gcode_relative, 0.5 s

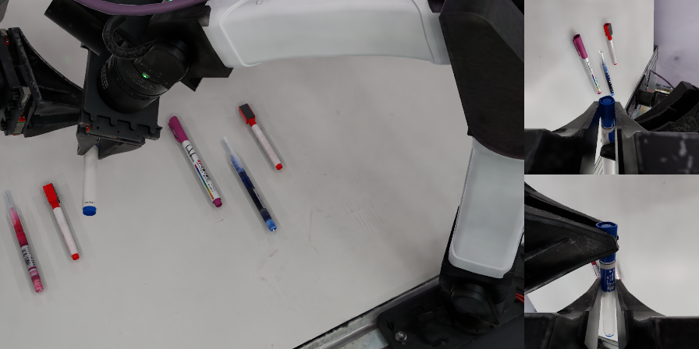R 316 -3 117, 46 34 -82, -29 -81 -50, 14. L 369 -10 116, 5 -89 -45, -19 -45 87, 15. Camera -116 13 703, 46 -23 -86, -45 -89 0

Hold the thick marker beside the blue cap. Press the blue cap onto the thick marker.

T1 G91 G1 X0.6 Y-0.8 Z-0.9 A0.0 B0.0 C0.0 S0.0
T2 G91 G1 X0.1 Y0.1 Z0.0 A0.0 B0.0 C0.0 S0.0
